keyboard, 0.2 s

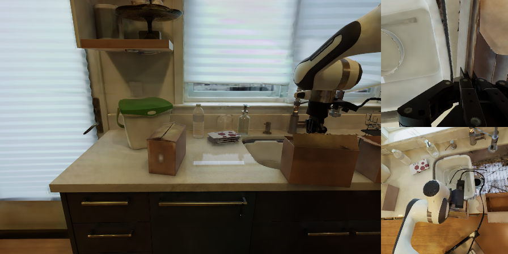R 482 308 761, 1 100 1, -12 1 -99, 5. Camera 434, 0 30 95, 100 0 0

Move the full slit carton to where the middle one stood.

> a5 r19 i1 e4 x5
